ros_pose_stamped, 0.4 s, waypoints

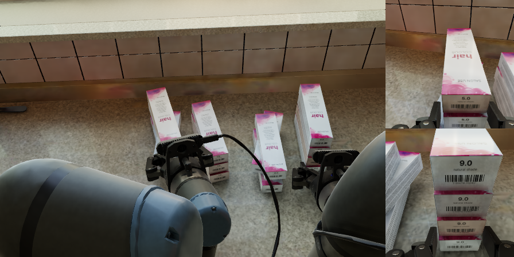R 617 -258 23, 83 -1 -56, -1 -100 0, 56. L 637 62 81, 86 22 -45, 25 -97 0, 56. Camera 5 -3 897, 65 2 -76, -2 -100 -4
right_pose: {position: {x: 0.6172, y: -0.2584, z: 0.0226}, orientation: {x: 0.882, y: -0.006, z: 0.471, w: 0.004}}
right_gripper: {position: 0.0561}
left_pose: {position: {x: 0.6373, y: 0.0618, z: 0.0805}, orientation: {x: -0.846, y: -0.106, z: -0.519, w: 0.066}}
left_gripper: {position: 0.0556}

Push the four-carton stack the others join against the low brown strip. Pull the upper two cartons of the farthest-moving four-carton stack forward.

right_pose: {position: {x: 0.6168, y: -0.2579, z: 0.0206}, orientation: {x: 0.883, y: -0.006, z: 0.469, w: 0.004}}
right_gripper: {position: 0.0380}
left_pose: {position: {x: 0.6369, y: 0.0618, z: 0.0776}, orientation: {x: -0.845, y: -0.105, z: -0.520, w: 0.066}}
left_gripper: {position: 0.0380}
